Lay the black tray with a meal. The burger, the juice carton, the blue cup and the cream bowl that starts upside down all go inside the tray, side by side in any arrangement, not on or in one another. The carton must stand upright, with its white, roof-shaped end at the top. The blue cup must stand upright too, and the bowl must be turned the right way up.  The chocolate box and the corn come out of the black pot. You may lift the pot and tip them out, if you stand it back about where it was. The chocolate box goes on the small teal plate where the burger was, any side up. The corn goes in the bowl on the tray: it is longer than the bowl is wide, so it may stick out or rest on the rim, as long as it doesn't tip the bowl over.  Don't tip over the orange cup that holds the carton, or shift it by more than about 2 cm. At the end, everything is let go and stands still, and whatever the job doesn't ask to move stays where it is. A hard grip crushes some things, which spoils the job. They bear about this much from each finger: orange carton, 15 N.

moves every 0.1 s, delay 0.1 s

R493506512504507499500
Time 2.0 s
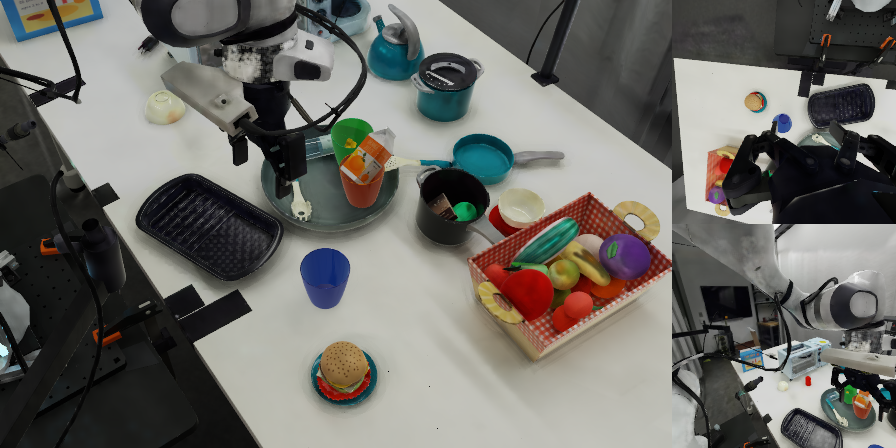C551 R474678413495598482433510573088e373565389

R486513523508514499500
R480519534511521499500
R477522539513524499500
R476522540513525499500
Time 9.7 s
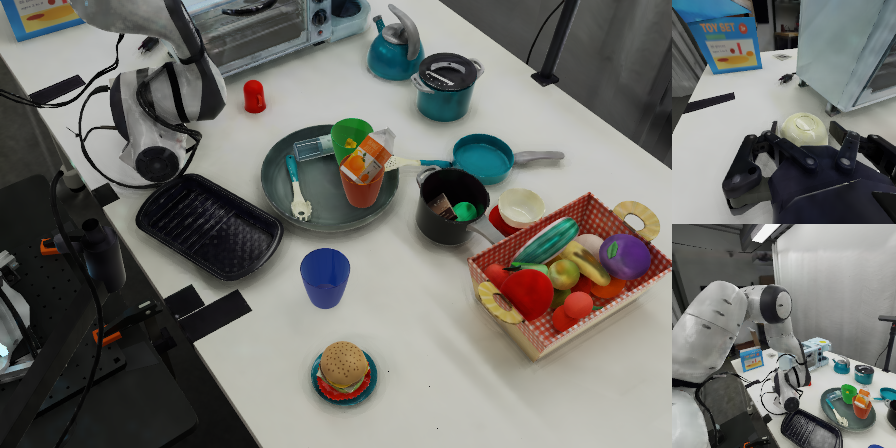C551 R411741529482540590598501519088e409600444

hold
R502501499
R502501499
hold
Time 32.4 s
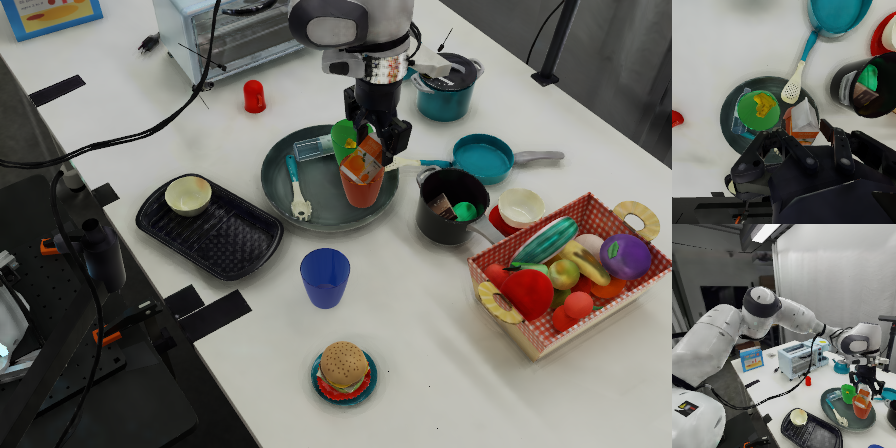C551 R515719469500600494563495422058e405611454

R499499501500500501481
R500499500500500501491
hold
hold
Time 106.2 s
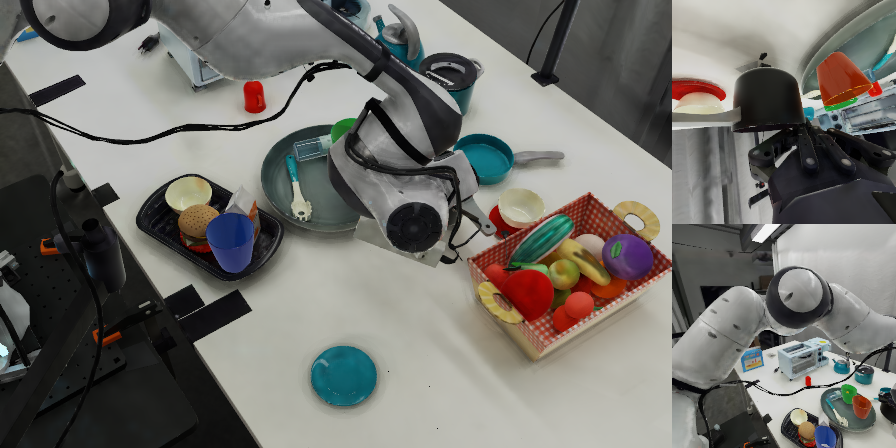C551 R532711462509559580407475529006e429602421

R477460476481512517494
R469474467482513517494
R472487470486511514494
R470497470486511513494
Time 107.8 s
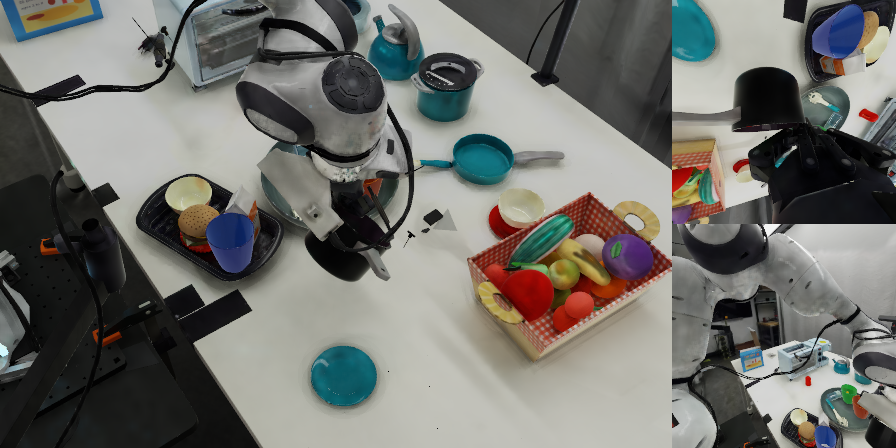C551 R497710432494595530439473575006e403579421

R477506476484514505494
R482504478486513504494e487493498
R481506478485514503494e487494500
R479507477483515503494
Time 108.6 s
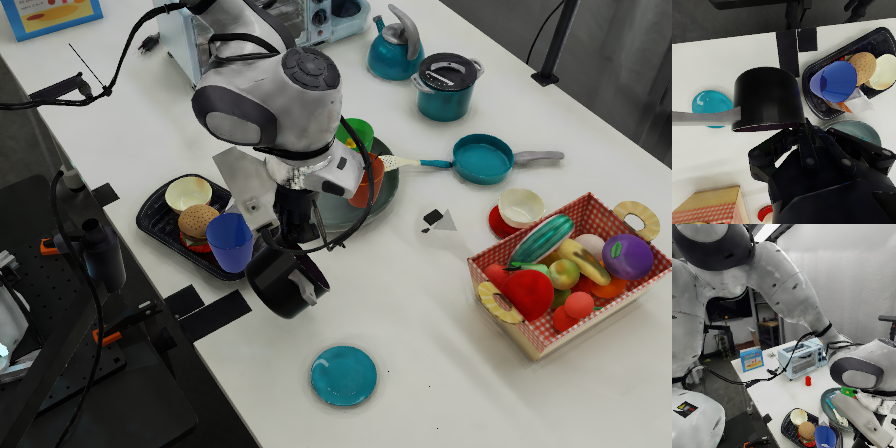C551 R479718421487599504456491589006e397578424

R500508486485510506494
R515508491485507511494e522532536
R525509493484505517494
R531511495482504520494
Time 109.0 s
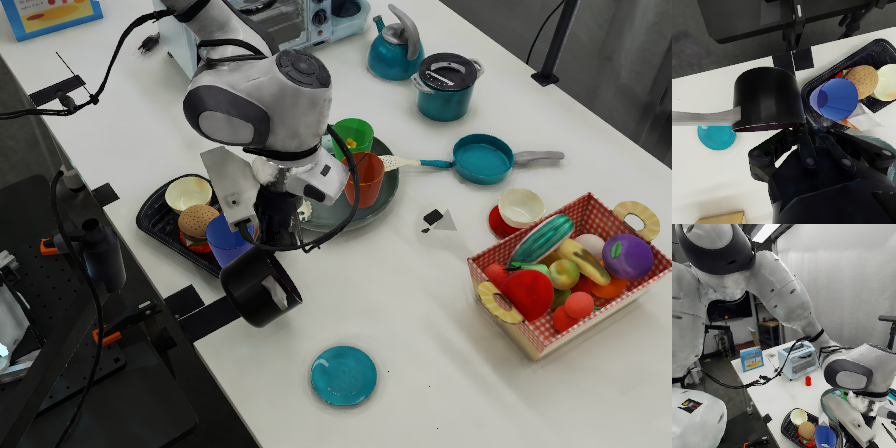C551 R472722419476597494462497593006e398582429

R533513495481503522494
R531516495480502523494
R528515495480502524494
R526513494480501524494
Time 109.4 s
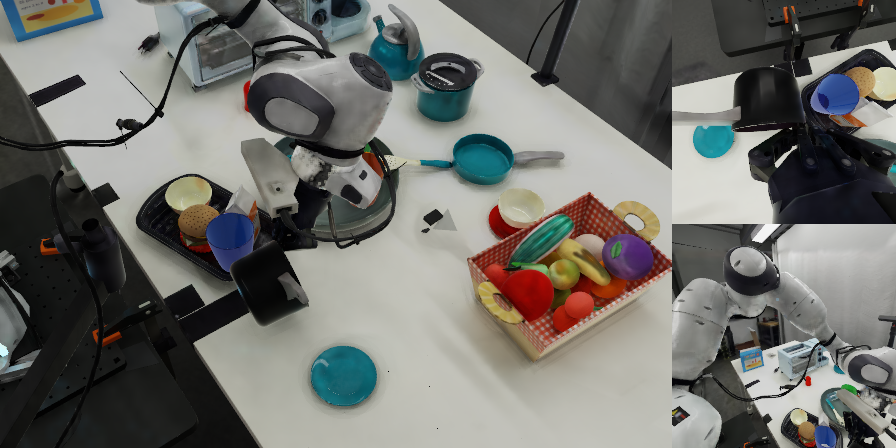C551 R476725420454587482462499593006e409595438

R523510494480501524494
R521507494480501524494
R518506494480501524494
R515505494480501524494
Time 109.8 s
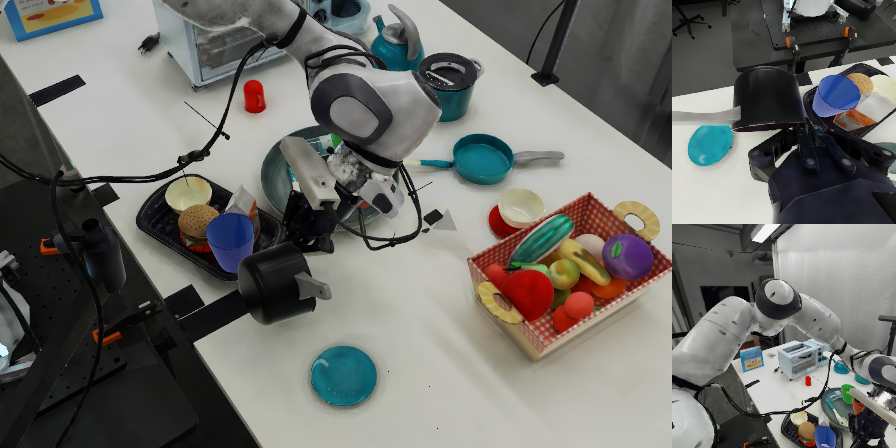C551 R477726419435570471461502592006e422612441

R511505493480500524494
R507506492480499524494
R503505491480499523494
R501505491481499521494
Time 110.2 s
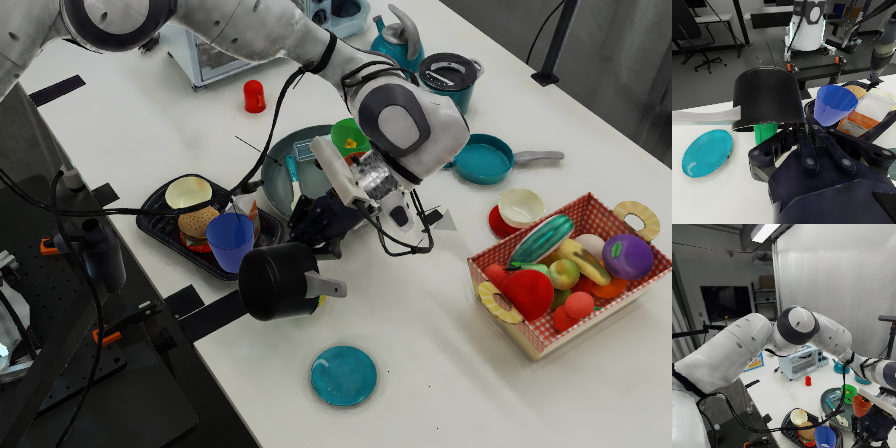C551 R476726418420548463460503592006e432630438

R502505492483499517494
R502505493485498514494
R501504494486498512494
R499502495487498511494
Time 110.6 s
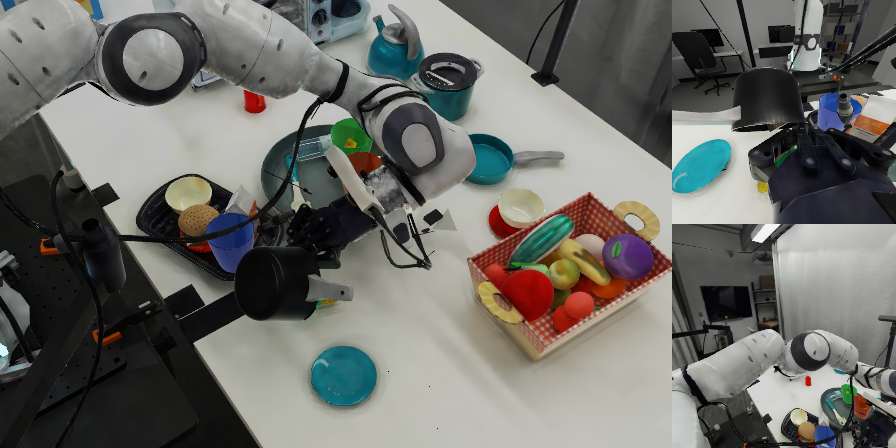C551 R474726416414530459459505591006e438645433

R497502495487498511494
R498503495488499509494
R499505496490499505494e507537477
R501506497492499502494e505527482
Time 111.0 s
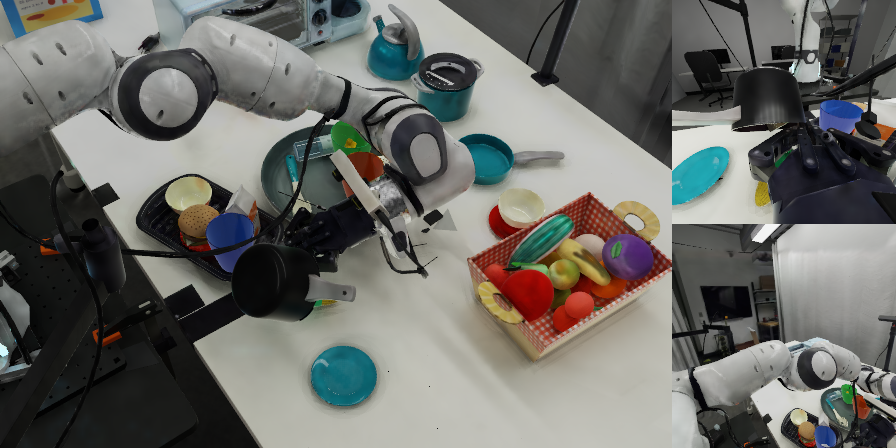C551 R473725415412519457458506590006e440653429

R501504499493499500494
R501502500493499500494
R500501500493499500494
R501503500495499500494
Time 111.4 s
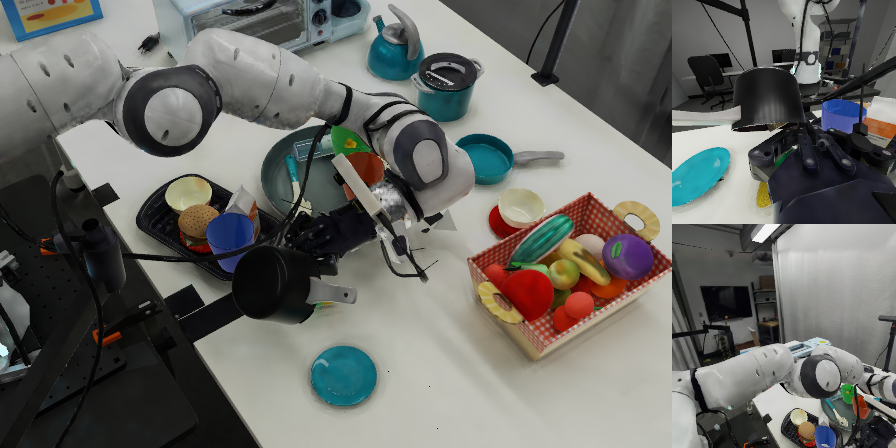C551 R473725414411516457458509590006e441657426

R502504501497499499494
R504502502
R504499503
R503498503
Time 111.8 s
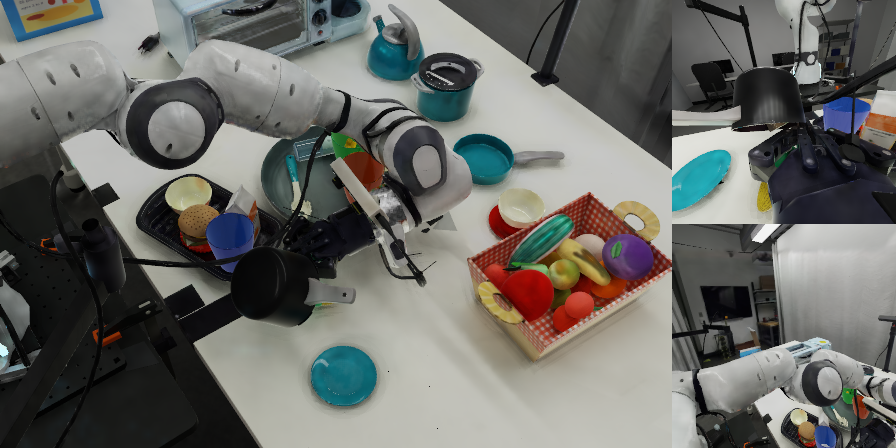C551 R473727414412515456457512590006e441659425

R502498502
hold
hold
hold
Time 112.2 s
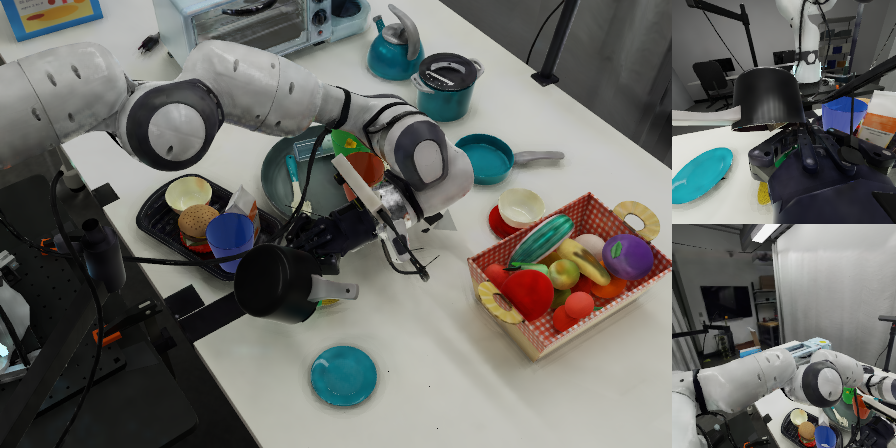C551 R474726414412516455457512589006e441660425

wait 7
R498495497505500504494
R498491494510499507494
R498488491515499510494
R498484489518500512494
R499482489519500513494
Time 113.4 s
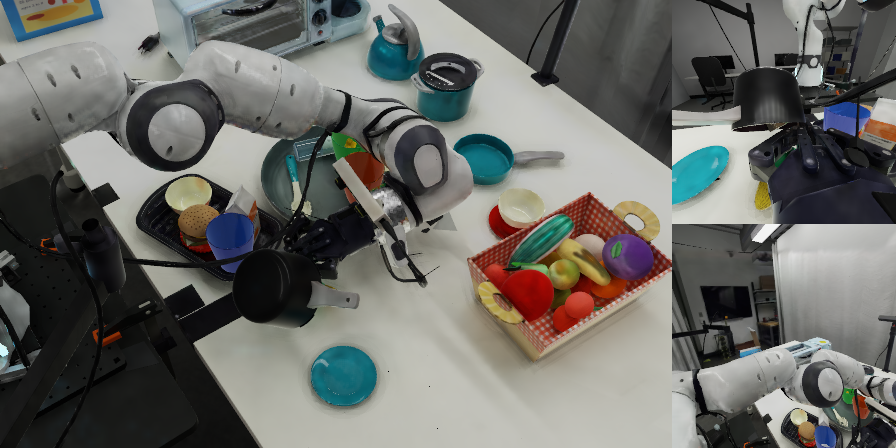C551 R473725412411513456456499590006e441659424

R500482489520500513494
R501483489520499513494
R502483490520499512494
R502487493514499509494
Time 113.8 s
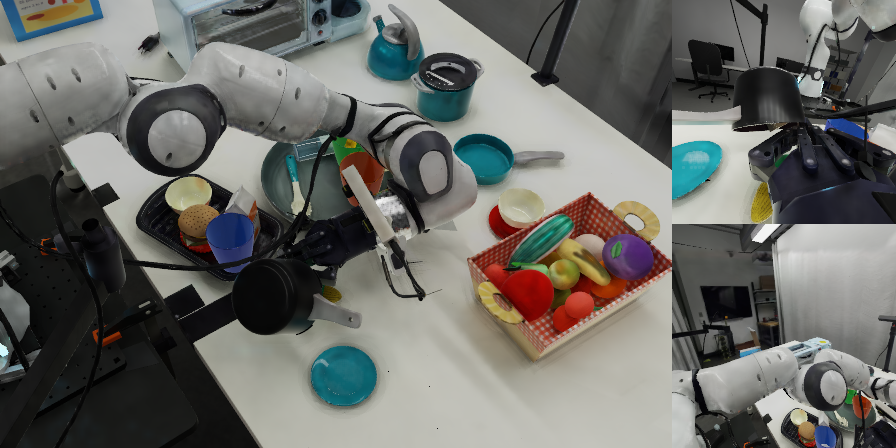C551 R472721409410509458457477588006e442658422

R502491496509499505494
R502494498505499502494e502494496
R502495499504499501494
R502496500503500501494
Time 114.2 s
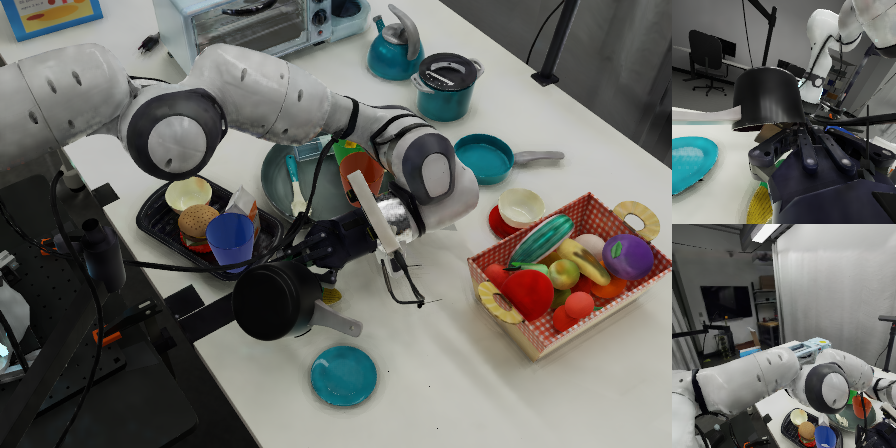C551 R472720408410507458458470586006e443658421

R502496499
R502497499
R501498499
hold
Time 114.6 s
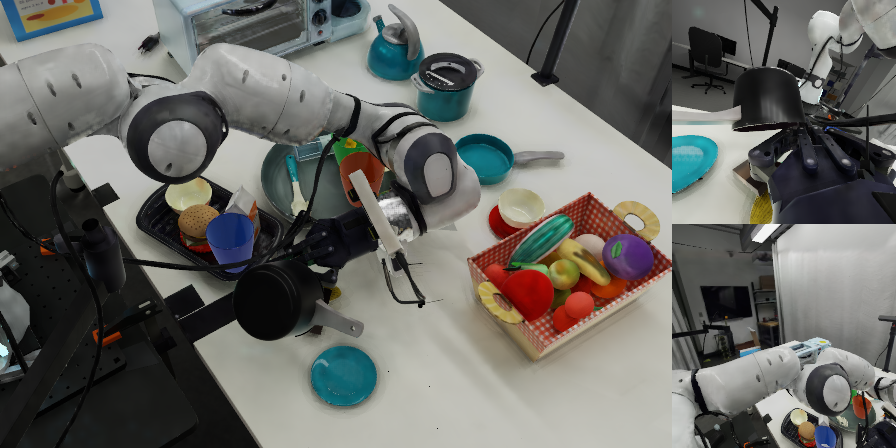C551 R473719408409508459458469585006e443657420

hold
hold
hold
hold
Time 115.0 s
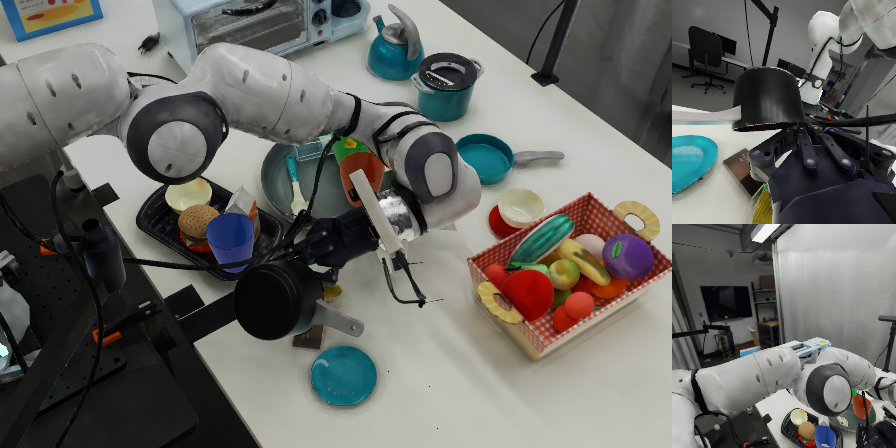C551 R473719408409508459458469585006e443656420

hold
R500485500
R500470500
R502465502506501494494
R503465506513503489494
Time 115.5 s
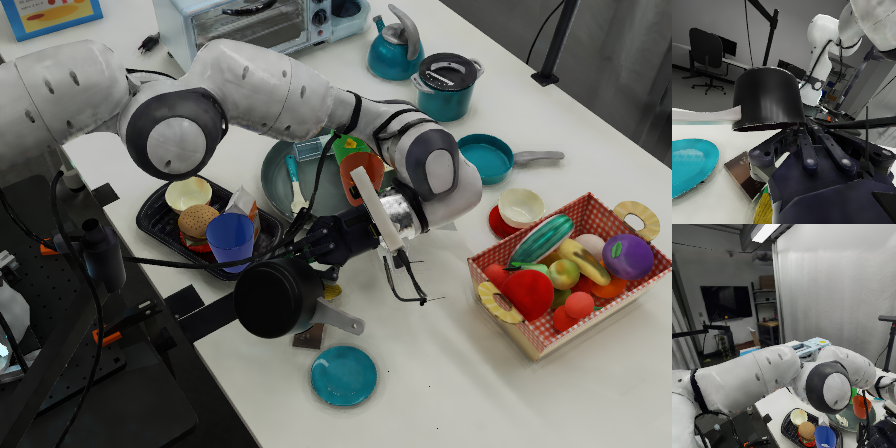C551 R474714408409508459458468585006e443651421

R505470508518505485494
R503473510520506483494
R502478512521507482494
R501482513522507482494
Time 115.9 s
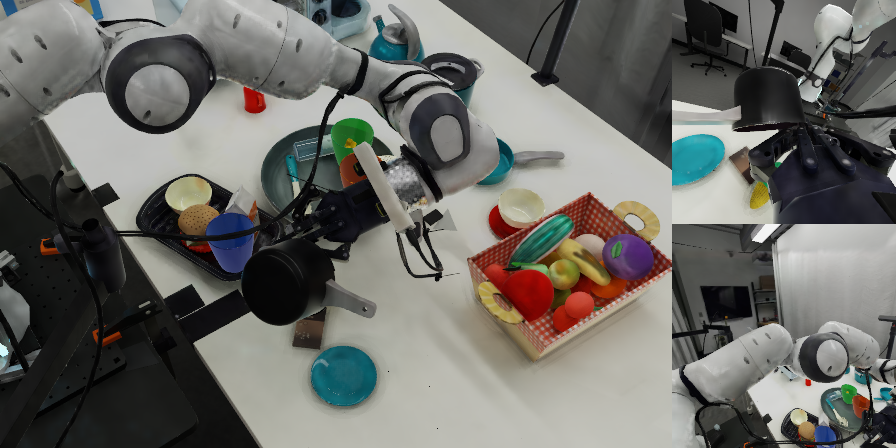C551 R478706410411529464455460580006e441632422

R502486514522507482494
R503488515522507482494
R505490516522507482494
R506490517522507482494
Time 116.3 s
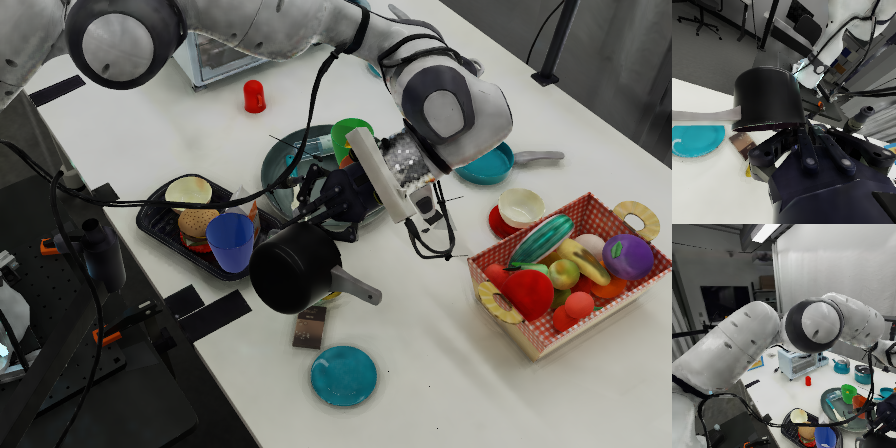C551 R481701414416549477451451572006e437615420

R508491518522506481494
R510492518522506481494
R511493519523506481494
R512493519523506480494
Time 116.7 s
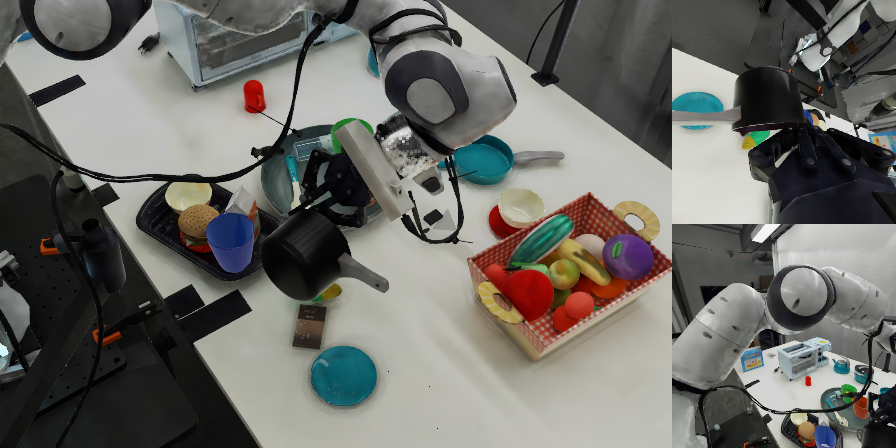C551 R485698419425565492445445563006e431602417

R514494518523507480494
R515494518523507480494
R516494517522507480494
R516494517522507480494
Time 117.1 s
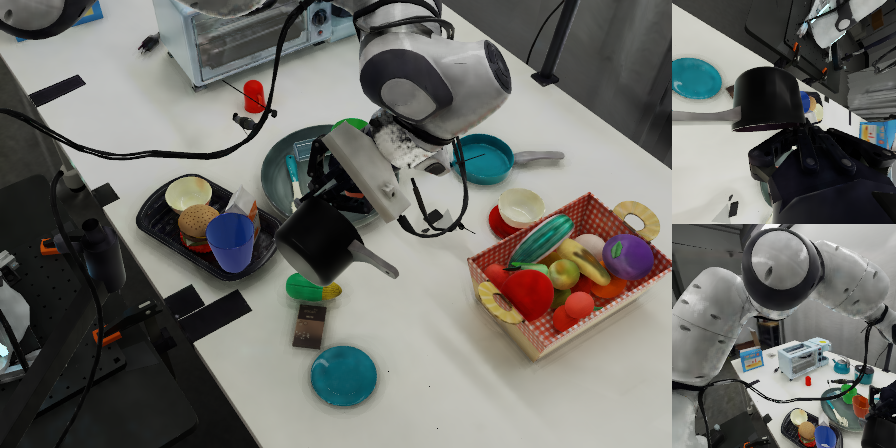C551 R489697425437577510438443553006e425592413

R517495518522506480494e475469477
R518495518522506480494
R518495518523506479494
R519494518522507479494
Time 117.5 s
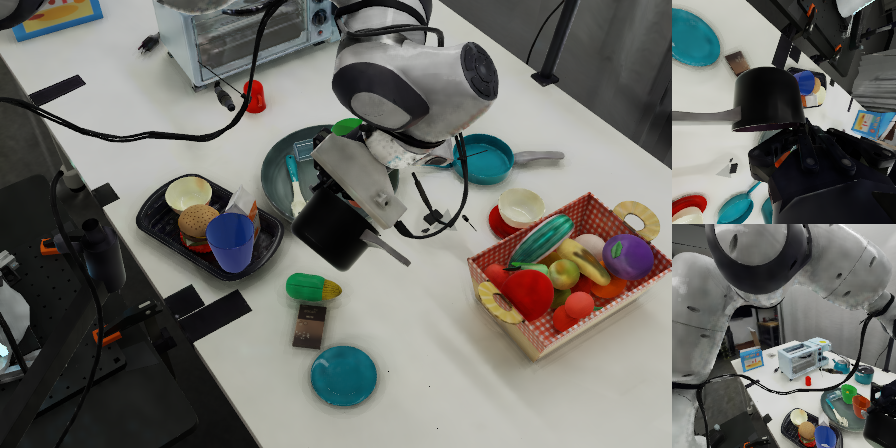C551 R494696430452583529429444543006e420586408

R519494517522507479494
R520495516521507479494
R521495515521506479494
R522496514521506478494
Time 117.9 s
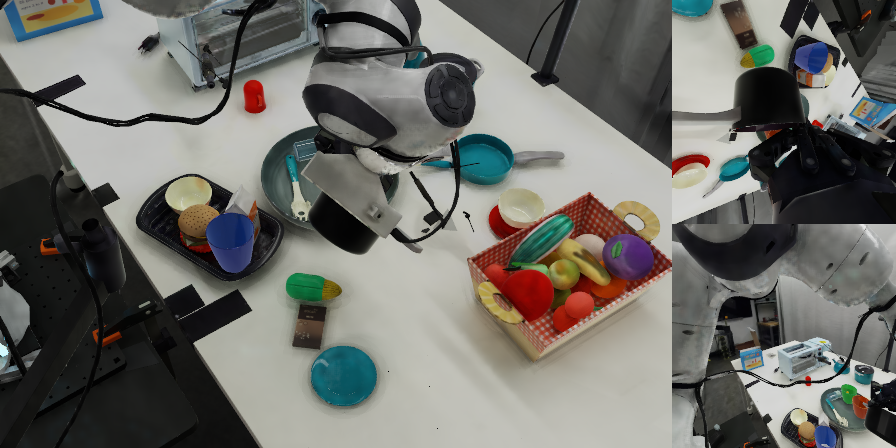C551 R498695436466582546422448535006e416582404

R523497513520507478494
R523497512520507478494
R523497511519507478494
R524497510519508478494
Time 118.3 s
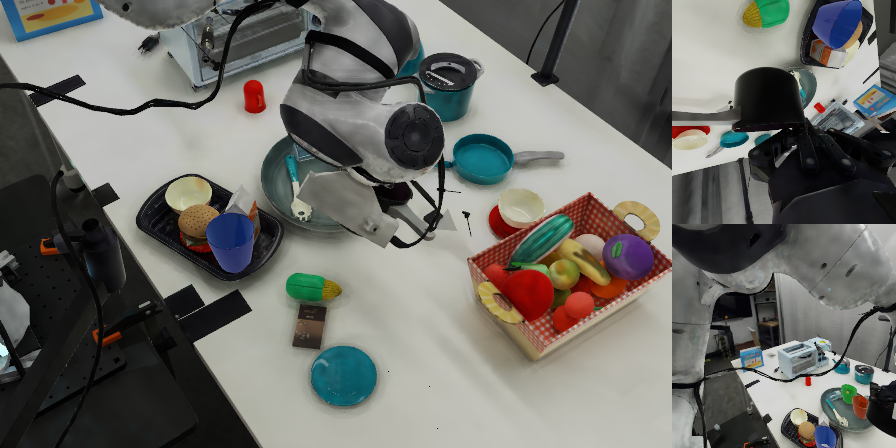C551 R504695443485574566413458526006e414580402

R525498509519508478494
R526499508518508478494
R530502510516508480494
R536506513514508482494
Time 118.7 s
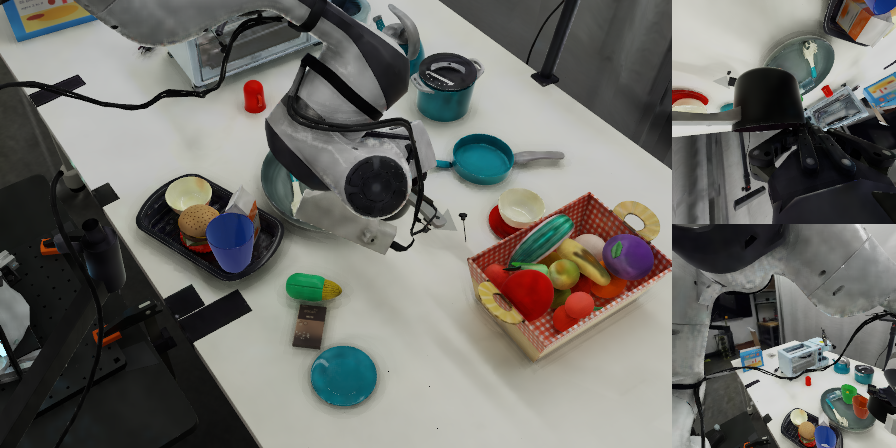C551 R509694449501559581407470523006e415580401

R542514516509507487494
R546521518504505492494
R552525520501504495494
R546521513499504496494
